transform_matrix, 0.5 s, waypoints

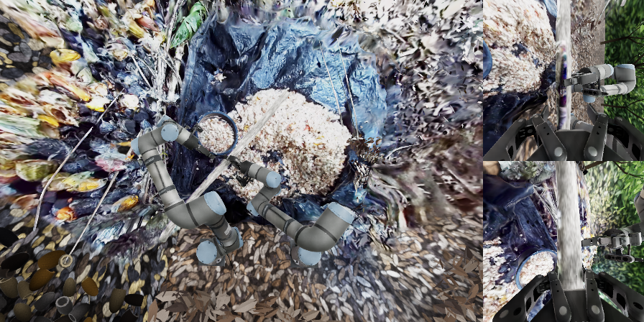R 489 164 466, 46 81 -35, 19 30 93, 46. L 484 243 520, -41 -72 -56, -41 -41 82, 83. Camera 13 5 1970, 30 5 -95, 2 -100 -5
right matrix: -0.866 0.188 0.464 0.489 0.500 0.301 0.812 0.164 0.012 0.935 -0.355 0.466; gripper: 0.046
left matrix: 0.819 -0.406 -0.405 0.484 -0.560 -0.411 -0.719 0.243 0.125 0.816 -0.564 0.520; gripper: 0.083

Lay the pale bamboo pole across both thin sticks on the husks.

right matrix: -0.865 0.189 0.465 0.489 0.502 0.302 0.811 0.164 0.013 0.934 -0.356 0.465; gripper: 0.006
left matrix: 0.818 -0.408 -0.405 0.452 -0.561 -0.411 -0.719 0.180 0.127 0.816 -0.565 0.464; gripper: 0.078
